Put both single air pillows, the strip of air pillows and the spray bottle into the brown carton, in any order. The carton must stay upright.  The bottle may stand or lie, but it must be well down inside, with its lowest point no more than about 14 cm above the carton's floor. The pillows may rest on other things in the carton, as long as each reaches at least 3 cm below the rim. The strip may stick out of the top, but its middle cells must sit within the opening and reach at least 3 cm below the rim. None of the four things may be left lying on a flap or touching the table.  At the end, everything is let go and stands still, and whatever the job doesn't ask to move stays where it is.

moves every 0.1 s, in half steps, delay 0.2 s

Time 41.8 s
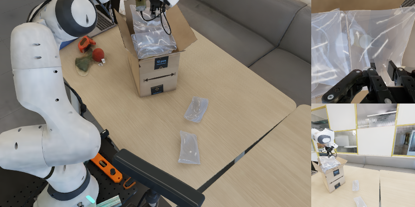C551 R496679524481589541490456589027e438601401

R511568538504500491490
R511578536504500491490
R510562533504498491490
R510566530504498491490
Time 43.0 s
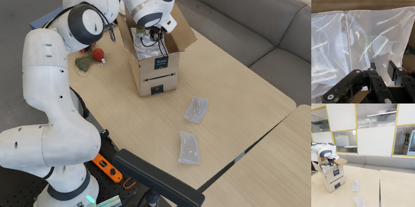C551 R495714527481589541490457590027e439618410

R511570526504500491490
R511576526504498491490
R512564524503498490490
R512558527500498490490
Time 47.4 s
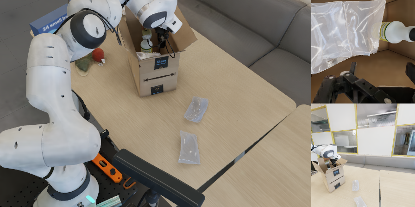C551 R507711522491594532483466593088e439621411

R516386396499454479500e449396448
R518392393500454477500
R522400389500454477500
R522426391500460480500
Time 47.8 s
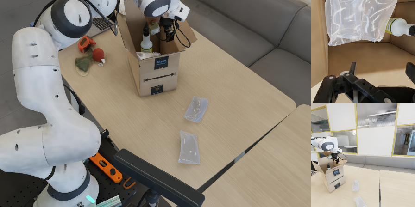C551 R514692509499595531461471588088e433606404

R523448397501464483500
R524466403502466484500
R513484430501474488500
R514490432501476488500
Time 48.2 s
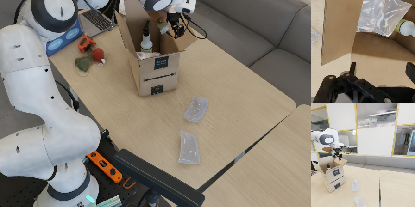C551 R520680495504595530445477580088e429595397

R519492429501474488500
R526490419501472486500
R517492438501476488500
R520494435503476490500e497466465
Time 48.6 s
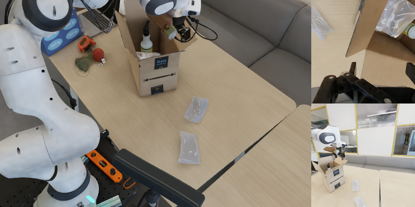C551 R524679486507595530438480576088e429590392

R522498431502476487500
R529502422502474484500
R518504441503478490500
R518516441503478490500
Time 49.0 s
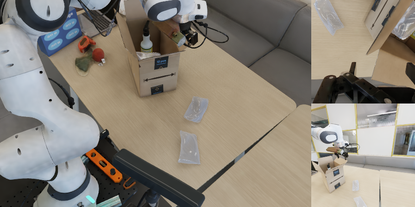C551 R531677473511594531429486569088e429585387

R522526441502476487500
R528536433502472484500
R519530449504478488500
R519542455504480491500
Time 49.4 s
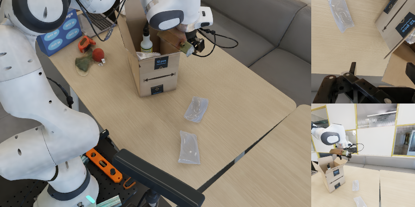C551 R536680463514594532423491563088e430583384

R521552459506482492500
R527566458504482491500
R521556469503486492500
R521562473502488494500
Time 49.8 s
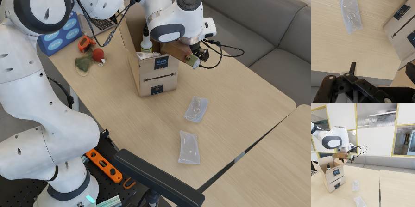C551 R539687455516593534418493557088e432581382

R521568479502488494500
R524582478503488492500
R522568481502490494500
R525576481500490493500
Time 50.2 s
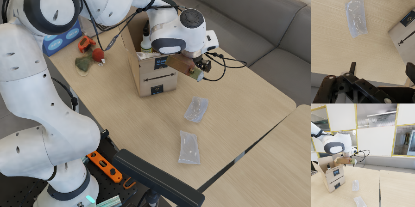C551 R541695450516592535416493554088e436583384

R525584484499490492500e520546550
R526596485500490490500e521556559
R524582488497492490500
R527588488496492489500
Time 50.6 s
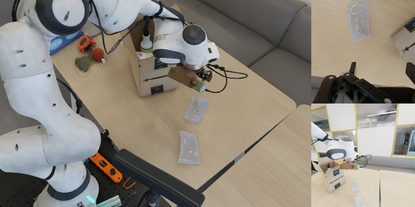C551 R543705447515591538415493552088e440586387

R529590492497492490500
R530598493498490489500
R531580496499492492500
R532584497497492490500
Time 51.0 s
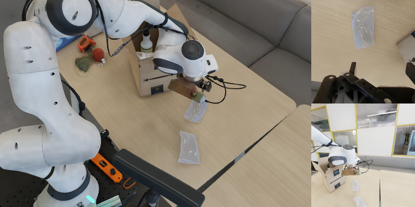C551 R544717443516591537414495550088e442591393

R534590501500492490500
R533596503500490490500
R530584503499492492500e524574548
R531578509499492492500e521574546
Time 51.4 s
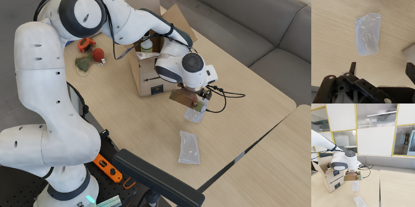C551 R546728441517591537413496549088e445598398

R527568521499492494500
R522564527501492496500
R522558527501494496500
R520552523502494497500
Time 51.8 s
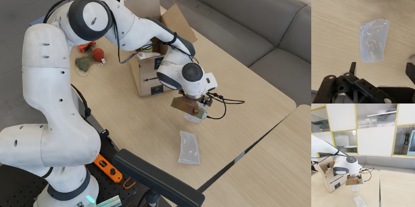C551 R548736441519591536412499548088e447605402

R520546520502494497500
R518540519502494497500
R517538518504494498500
R517536518504494498500
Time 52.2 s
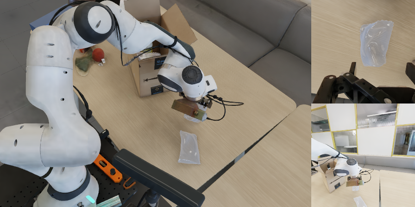C551 R549741442520591535412500548088e448610405

R514536518504494498500
R512532517504494498500
R511526516504494498500
R511522516503494500500
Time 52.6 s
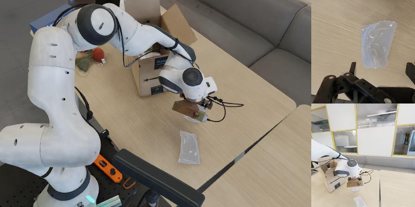C551 R550744442520591536413500548088e449612406

R509518514503494500500
R509516514503494500500
R507514510503494500500
R505512506
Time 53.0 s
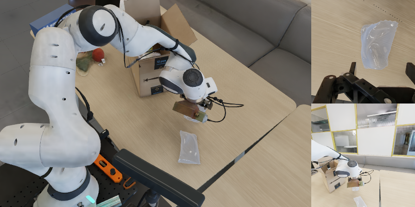C551 R551745443519591536412500547088e450614406

R505506504
hold
hold
R496496502
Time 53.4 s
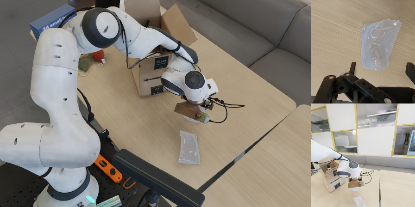C551 R552747444519591537411500546088e452615406

R496496499
R496498499
R496498499
R497498498
R497498498
R497498498
R497498498
R506522512506498509500
R515546526511494518500
R524552528510494520500
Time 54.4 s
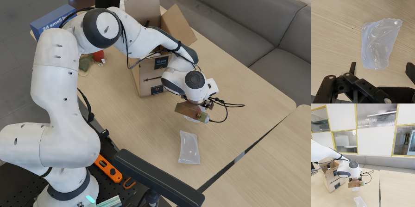C551 R552747445518591538411499545088e452616407

R534572531506496515500
R534582531503498510500
R527586538498498506500e528596519
R519568532e511582518
